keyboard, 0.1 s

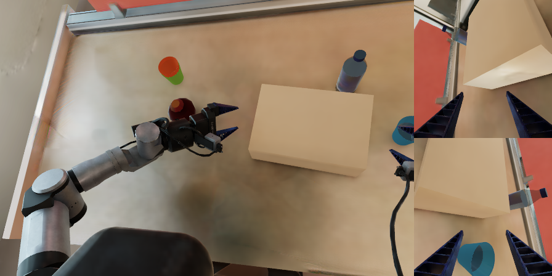R 317 843 235, -50 54 68, 17 -71 69, 70. L -115 846 338, 86 40 32, -14 79 -60, 71. Camera 993, -23 92 31, 97 24 0

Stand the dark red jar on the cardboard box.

R> a1 r4 w2 e1 z23 L> r4 s2 q1 j1 z10
